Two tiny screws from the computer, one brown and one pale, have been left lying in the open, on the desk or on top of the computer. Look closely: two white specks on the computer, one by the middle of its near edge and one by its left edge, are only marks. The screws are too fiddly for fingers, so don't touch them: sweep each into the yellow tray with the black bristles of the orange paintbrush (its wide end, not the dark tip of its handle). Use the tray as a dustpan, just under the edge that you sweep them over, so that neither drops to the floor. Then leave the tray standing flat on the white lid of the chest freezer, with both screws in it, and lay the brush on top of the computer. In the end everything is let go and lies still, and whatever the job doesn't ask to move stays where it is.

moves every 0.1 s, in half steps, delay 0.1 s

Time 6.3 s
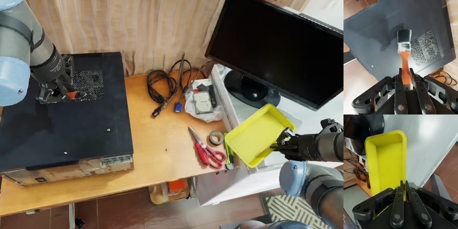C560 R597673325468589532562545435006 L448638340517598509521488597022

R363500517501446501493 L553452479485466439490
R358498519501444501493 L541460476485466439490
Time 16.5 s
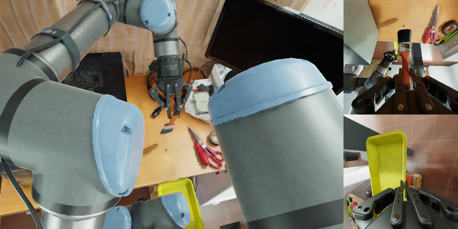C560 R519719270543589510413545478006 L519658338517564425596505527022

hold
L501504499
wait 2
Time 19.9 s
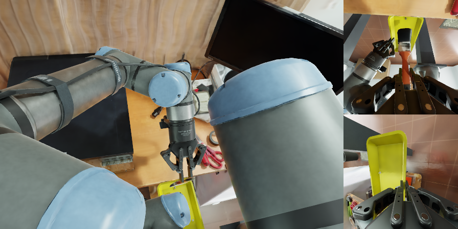C560 R519719270543589510413545478006 L530670293517564425596506526022

L500496503
L500496503
L500496503
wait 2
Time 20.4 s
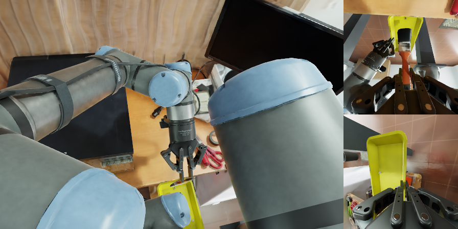C560 R519719270543589510413545478006 L530670294517564425596506526022

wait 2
R500500500 L497496506
R500500497 L496492510
R502492490500500497494 L488478531499500501490
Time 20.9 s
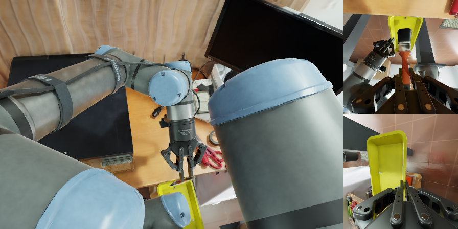C560 R519719270543589511413545478006 L530669294517564425596506527022

R503484486 L481468547496500501490
R502464487500498497494 L471450573494500503490
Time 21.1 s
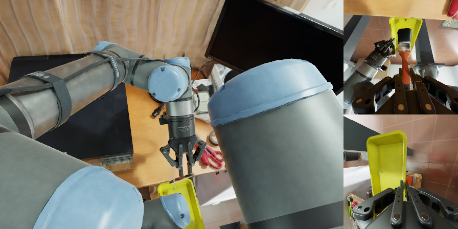C560 R520718269545589511414546478006 L528666298517564425596506527022

R500450494500498497494 L464442586493498501490
R496432521500494497494 L458428597494490503490
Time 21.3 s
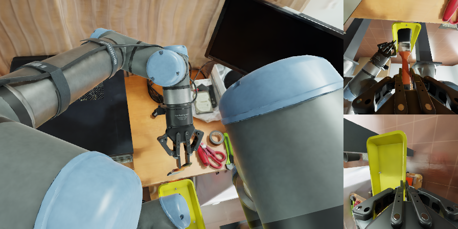C560 R520714269545588511414547478006 L525661306516562424596508527022

R490426544499492499494 L457424596496480501490
R485428582500488500494 L457418587499464504490
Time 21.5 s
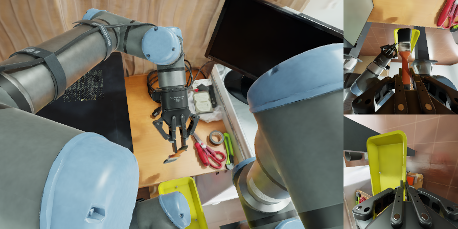C560 R519707272546588512415547476006 L521653315520562424594509532022

R484436600500486500494 L460416579501452504490
R486440617500478500494 L458410569503438506490
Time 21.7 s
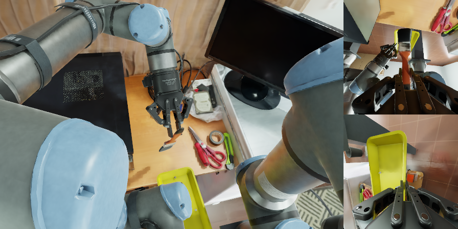C560 R518701281545588514417548472006 L517646322530562427589510545022

R489440617500470500494 L460406565507432504490
R498434615500458500494 L456410560508430506490
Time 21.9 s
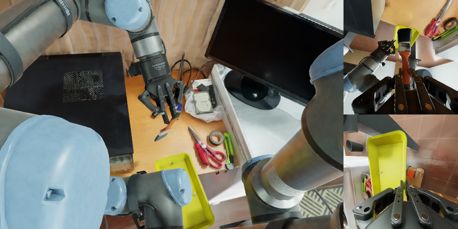C560 R517696291544588518419548465006 L514637328543564436577510563022

R503430609501450501494 L454416556510434507490
R519426599500442500494 L446434548513446513490
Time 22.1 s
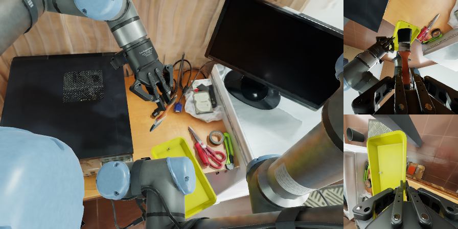C560 R517690302541588524425547453006 L510630334554567449562510578022

R530428594500438500494 L439448540515456519490
R550436582497438500494 L428476526521476527490
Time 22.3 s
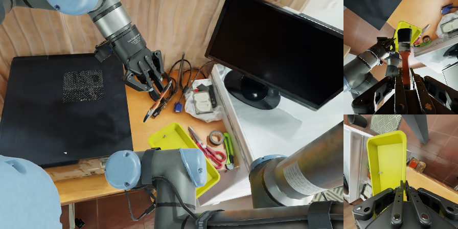C560 R520683310536588532436548440006 L504624338557572460549509587022

R560446575497442503494 L419494518524488533490
R577460564496448504494 L409518508528502540490
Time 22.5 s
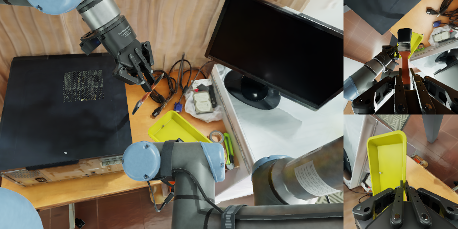C560 R525678317529589537448546428006 L497623339551580468544507589022

R586468559496452504494 L405526506529504541490
R591478550494456503494 L401538502529508544490
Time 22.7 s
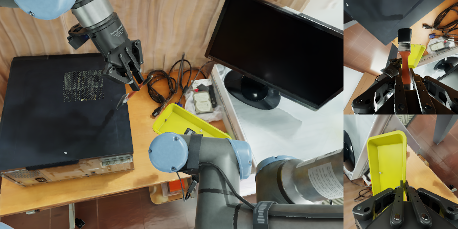C560 R533675323521589539459545420006 L489625340540588476545504589022

R591482547494460503494 L398540502528508543490
R589486542496464501494 L392548505529510544490
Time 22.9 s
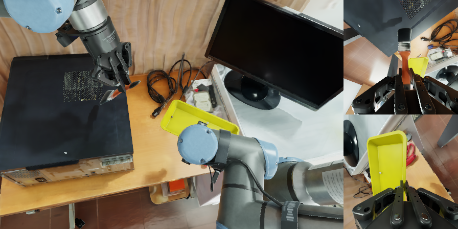C560 R541673327516590540470543415006 L479629340526595483546503589022

R585486538496466501494 L391550506528510543490
R585490532496468501494 L385554509529510544490
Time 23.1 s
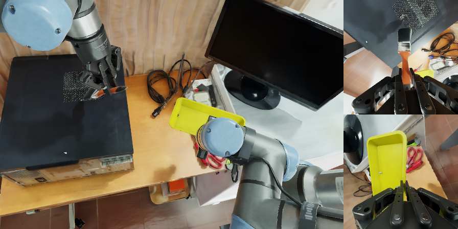C560 R549672331511591540479542412006 L469633341513599492549501587022

R587490526496468501494 L384556510528508543490
R595494516496470501494 L380560512529508544490
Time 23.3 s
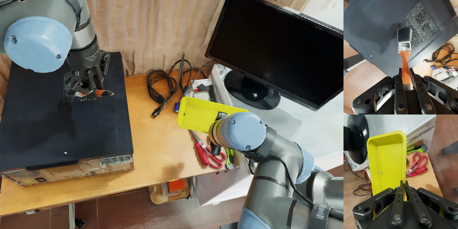C560 R557671333506591540488540409006 L459638342499600501551500586022

R597494511499472501494 L377562512528508543490
R600498505500474500494 L377560514526510541490
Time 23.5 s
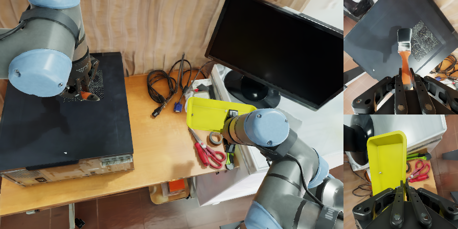C560 R566671335502592539496539408006 L448643343485598510553499584022

R600498502500474500494 L375560516525510540490
R598500499500474500494 L387560519524508536490
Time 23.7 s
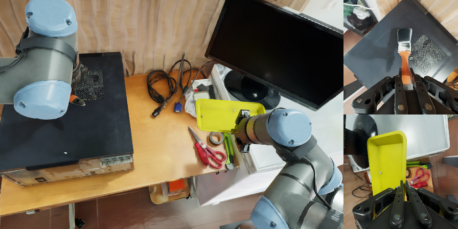C560 R575671335499592540504540408006 L437648345474595519556499583022

R598500499500476500494 L395562516521506533490
R596502498500476500494 L421558513515504524490
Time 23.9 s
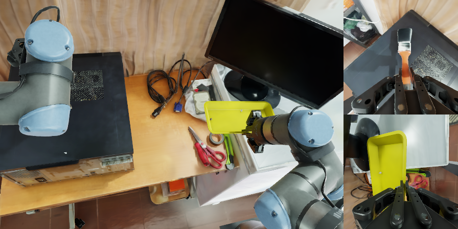C560 R584671335496592540511540409006 L427653347464589527558499581022

R596502498500478500494 L439556509510504518490
R602500495501482501494 L466548505504502510490
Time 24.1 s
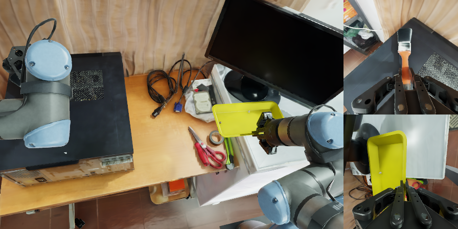C560 R593671334493592539518539410006 L421658348459586531559499581022

R608502490504486501494 L482542501
R618504480507492501494 L494530497
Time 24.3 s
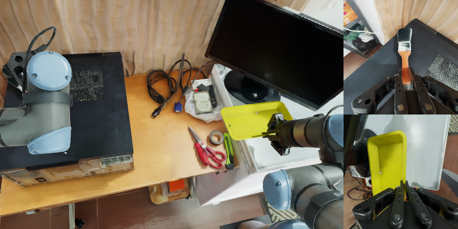C560 R602672333491592539522540411006 L419661348457585532559500581022

R622506473507494501494 L497524497
R626506469507498501494 L499514499
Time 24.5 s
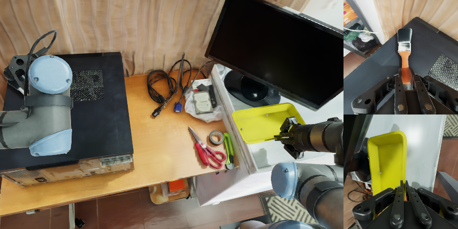C560 R613672331490591541523542412006 L418663348457585532559500581022

R626508466508500503494 L500510500
R613516470508502503494 L501508499
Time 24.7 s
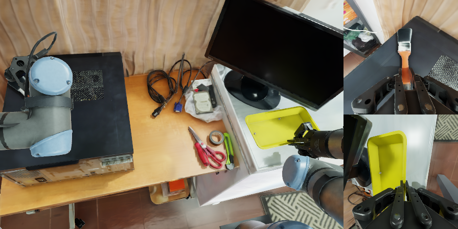C560 R625673328489590543524544413006 L418664348457585532559500581022

R599522473507502501494 L501506499
R569530482 L501506499
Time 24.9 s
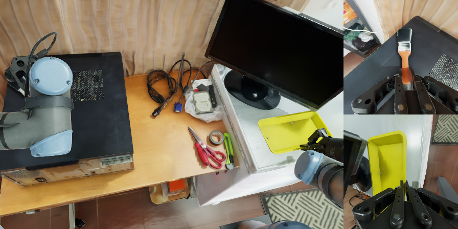C560 R634675325489589545523546414006 L418664348457585532559500581022

R551534486504500501494 L501504499
R524536496 L501504499
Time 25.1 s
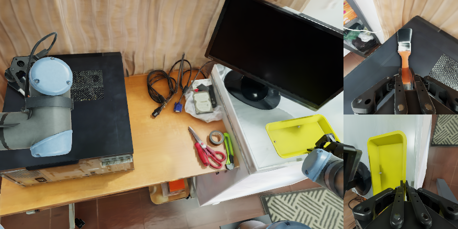C560 R639678323489588546522547415006 L418665348457585531559500581022

R513534499
R500524503
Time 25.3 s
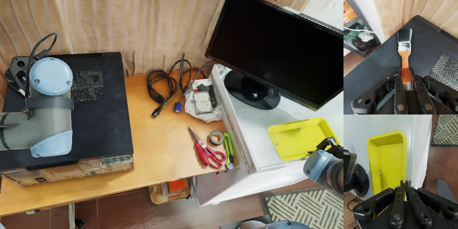C560 R641681323488588547522548415006 L418665348457585531559500581022

R500518500
R499508501
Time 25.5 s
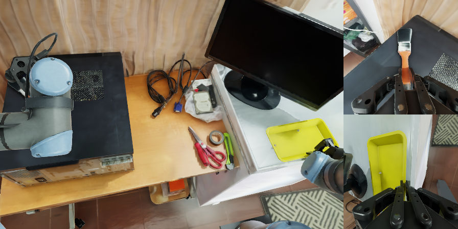C560 R641683323488588547522548415006 L418665348457585531559500581022

R499506501
hold
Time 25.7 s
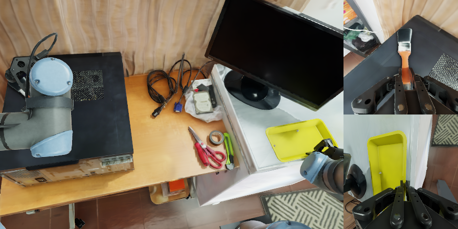C560 R641684323488588547522548415006 L418665348457585531559500581022

hold
hold
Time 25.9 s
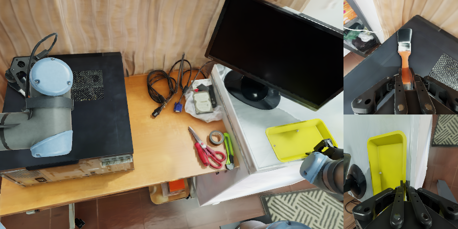C560 R641684323489588547522548415006 L418665348457585531559500581022

hold
R500500500500500500520 L500500500500500500523
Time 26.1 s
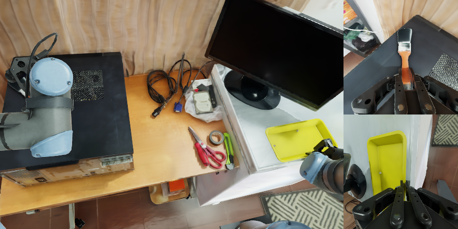C560 R641684323488588547522548415006 L418665348457585531559500581022

R500500500500500500520 L500500500500500500523
R500496497500500500520 L503496497500500500523
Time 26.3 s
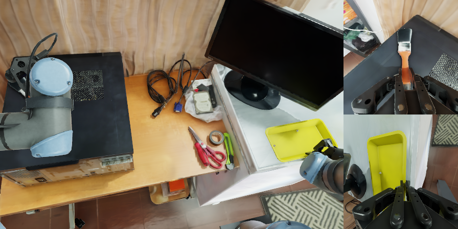C560 R641684323488588547522548415015 L418665348457585531559500581031

R500490494500500500510 L504490496501500501513
R503472486 L511472492
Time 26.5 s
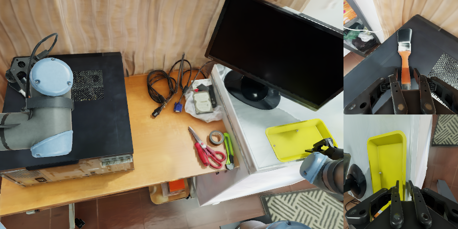C560 R641684323488588547522548415026 L419665348457585531559500580045

R506456480 L517456489
R510430473501500499540 L524428482501500499540
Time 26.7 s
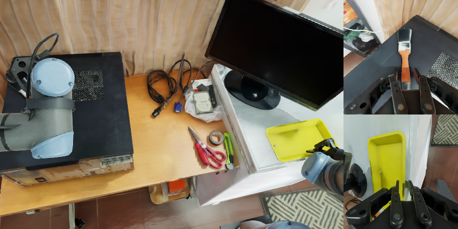C560 R641680321488588546522548415026 L420662346457585531559500580045

R510412470501500499540 L528412480501500499540
R512402469501500499540 L530400479501500499540
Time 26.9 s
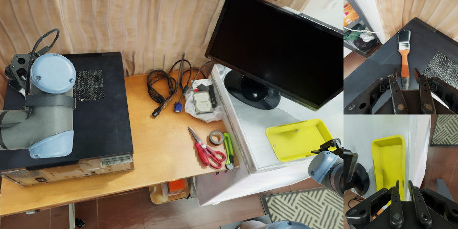C560 R642673318488588546522548415038 L423654344458585531560500580060

R510404470501500499540 L528404480501500501528
R509430480501500499536 L517428486501500501515
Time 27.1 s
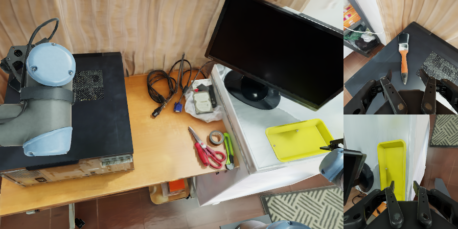C560 R642665315488588546522548415063 L425646342458585531560500580086

R504454487501500499524 L510454493
R503482497500500500511 L504480499
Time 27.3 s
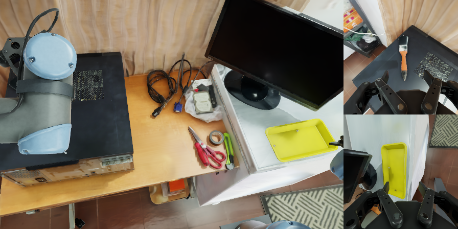C560 R643660314489588547522548415086 L426642342457585531560500580087

R503490500 L503488500
R501498501 L499494501
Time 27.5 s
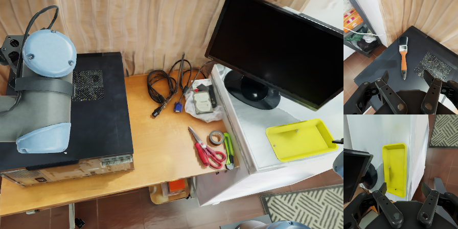C560 R643659314489588547522548415087 L427641341457585531560500580087

R501498501 L499494501
L499494501
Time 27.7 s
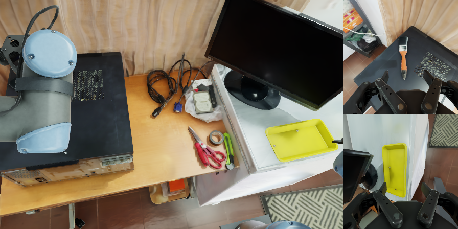C560 R643659314489588547522548415087 L427641341457585532560500580087

L499496501
hold
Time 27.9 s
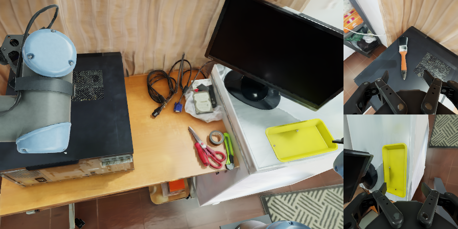C560 R643659314489588547522548415087 L427640342457585532560500580087

hold
hold
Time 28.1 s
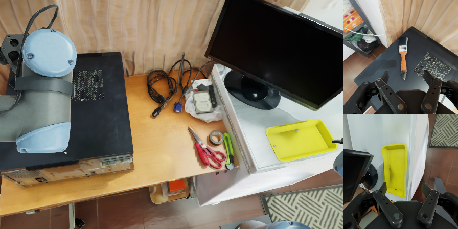C560 R643659314489588547522548415087 L427640342457585532560500580087

hold
hold
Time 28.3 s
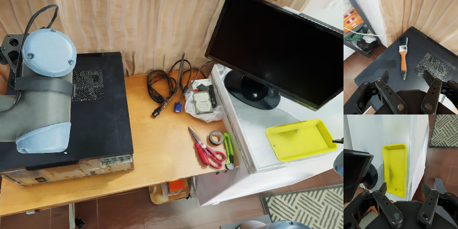C560 R643659314489588547522548415087 L427640342457585532560500580087

hold
hold
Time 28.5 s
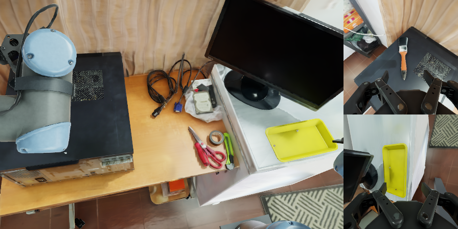C560 R643659314489588547522548415087 L427640342457585532560500580087

hold
hold
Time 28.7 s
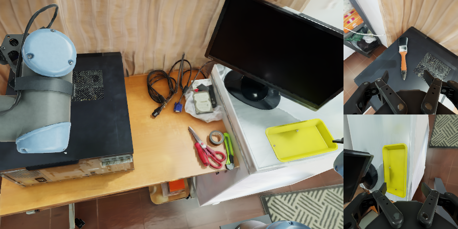C560 R643659314489588547522548415087 L427640342457585532560500580087

hold
hold
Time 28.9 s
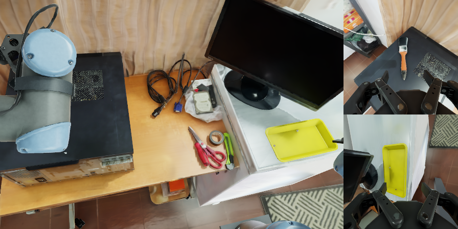C560 R643659314489588547522548415087 L427640342457585532560500580087

hold
hold
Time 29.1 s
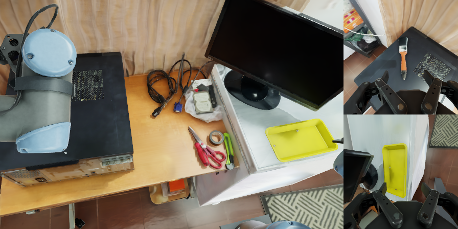C560 R643659314489588547522548415087 L427640342457585532560500580087

done
